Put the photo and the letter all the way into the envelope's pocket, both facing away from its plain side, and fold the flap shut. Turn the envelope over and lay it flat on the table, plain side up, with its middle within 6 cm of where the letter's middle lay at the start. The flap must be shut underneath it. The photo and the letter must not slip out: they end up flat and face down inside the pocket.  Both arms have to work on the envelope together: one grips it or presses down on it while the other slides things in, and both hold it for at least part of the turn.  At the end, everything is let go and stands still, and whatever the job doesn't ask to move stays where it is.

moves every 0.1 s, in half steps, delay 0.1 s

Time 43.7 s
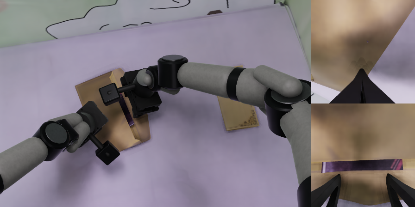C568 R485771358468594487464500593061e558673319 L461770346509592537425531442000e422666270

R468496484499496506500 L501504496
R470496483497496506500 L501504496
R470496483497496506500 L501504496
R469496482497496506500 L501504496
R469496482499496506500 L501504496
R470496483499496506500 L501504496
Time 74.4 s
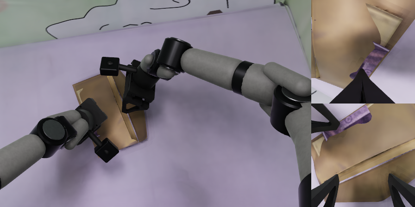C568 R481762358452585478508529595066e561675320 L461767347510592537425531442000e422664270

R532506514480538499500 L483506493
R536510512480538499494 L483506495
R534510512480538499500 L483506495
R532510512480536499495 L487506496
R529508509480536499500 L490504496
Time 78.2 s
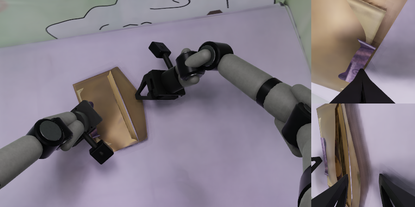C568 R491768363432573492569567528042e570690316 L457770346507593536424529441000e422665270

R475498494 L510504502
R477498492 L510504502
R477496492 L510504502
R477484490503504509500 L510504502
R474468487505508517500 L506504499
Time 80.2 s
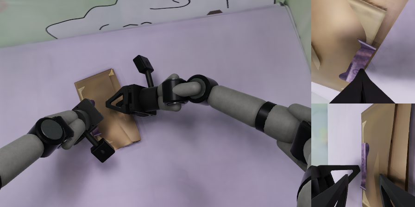C568 R472762355414550506551584520042e575697310 L458770347508593537424530442000e422665270

R496506501
R496504499
R498504500
hold
hold
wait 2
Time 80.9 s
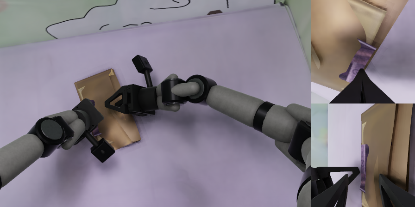C568 R472762355414550506550584521042e575697311 L458770347508593537424530442000e422665270

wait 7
R510490504
R519476507
R542480505500500500494
R557490502500500500494
R563496499500500500491
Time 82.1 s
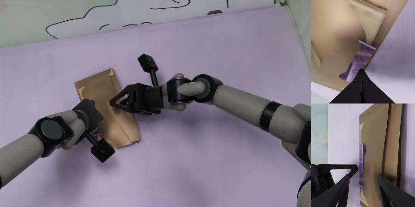C568 R477762356414550507551584521037e578696310 L458770347508593537424530442000e422665270

R560496494498498502495
R536494492
R515502494
R501508492
R497516493500498502493
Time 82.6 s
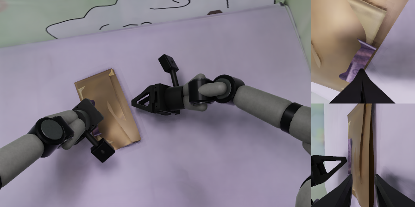C568 R487763357414550508551584520030e585694308 L458770347508593537424530442000e422665270

R497524491500498502493
R493512493
R487502494
R483498495
R479496492
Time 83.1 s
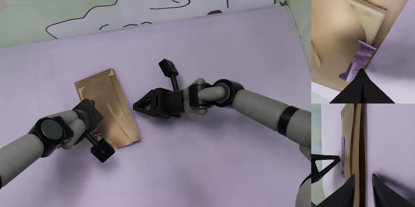C568 R487768356414550507551584521023e584696308 L458770347508593537424530442000e422665270

R481496491
R485494491
R485494491
R483494491
R483494491
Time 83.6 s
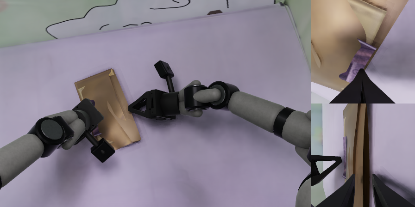C568 R484768355413549508550584521023e583697308 L458770347508593537424530442000e422665270

R487494494
R492494497
R494494497
R494494497
R496494497
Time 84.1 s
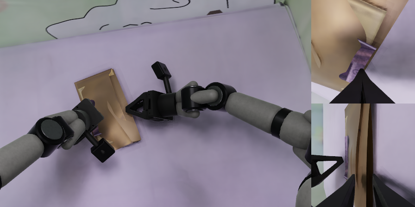C568 R483768354413549507549584521023e582697308 L458770347508593537424530442000e422665270

R496494497
R496496497
R498496498
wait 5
R500500500498500500494
R500500500500500500494
R500500502500500498488
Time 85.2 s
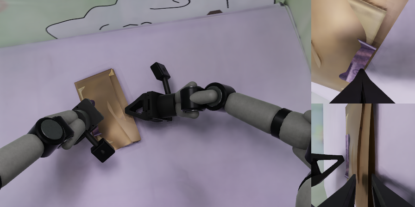C568 R482768353413549506549585521019e582697308 L458770347508593537424530442000e422665270

R502500502500500498490
R500498502500500500493
R500498502500500502495
hold
hold
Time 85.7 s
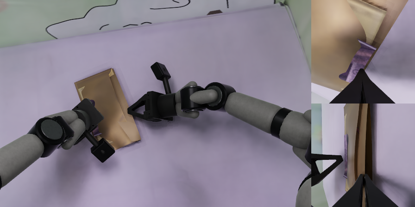C568 R483768354414550507550584521003e582697308 L458770348508593537424530442000e422665270

hold
hold
R500498500500500500504
R500500500
R504500503
R504500503
R504502501
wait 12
L500490498
L500478498
R500488500500496498500 L477462490500502500514
R500476500502490498500 L445448487502498502510
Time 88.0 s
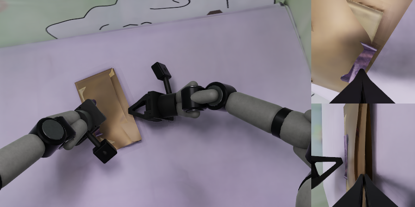C568 R483768353414550506550584521003e582696308 L461768346511593535424531443001e422664270

R499474504502492498500 L430452494503494505509
R499470504505488493500 L438450497500492500508
R500468498506484487500 L452444498497494495508
R500464502511480482500 L462446508490488488509
R500466502513480482500 L462452520487480483505
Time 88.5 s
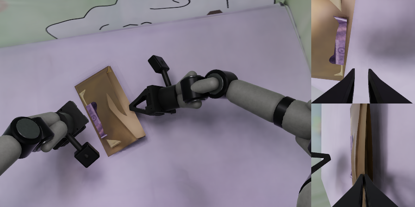C568 R484762354417555499553580528003e582691311 L451760342513594531426530440019e420657264

R500472500514478480500 L469464517481478481506
R500472498514476480500 L478470508479478480500
R500472500515476482500 L482470513479478480506
R502474502515476482500 L485470514479480480500
R504478501517476483500 L485470516479480480506
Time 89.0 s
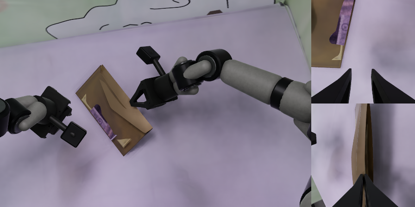C568 R486755354427568491557567547003e579682315 L447753343527595517444530423027e420656265

R502478502517476483500 L485468514479480480500
R504480501517476483500 L485470514479480478506
R500478500519474485500 L485470514479480478500
R502480498518474487500 L485470514479480478505
R503482496518474487500 L490470512479482478500
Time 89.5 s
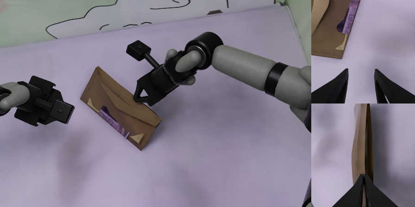C568 R488751355441580489555550566003e576675317 L445747345544590505464523410035e420659268

R501482496520472487500 L489468514479482478506
R500482498520472489500 L489468514479482480505
R502484498520472489500 L489470514479480478506
R505486497520472489500 L491472515477480478500
R505488497522472492500 L492478513477480480506
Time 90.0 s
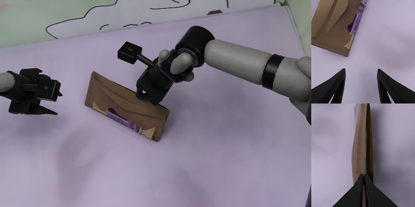C568 R491748355453588491543532585003e574668318 L444742348562579497482511402043e421663271

R504488499522472492500 L496480511477480480500
R506492501521472494500 L507480519481482482500
R506492501523472496500 L514482527484486485500
R506492501521474495500 L531492530493492491500
R506494501519478497500 L538502529
